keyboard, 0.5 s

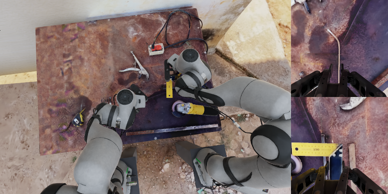R 197 1010 293, 0 100 0, -1 0 100, 39. L -89 1019 113, 0 100 1, 72 1 -69, 26. Camera 1086, 0 99 16, 100 0 0

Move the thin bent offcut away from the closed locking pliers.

R> x39 L> f2 w2
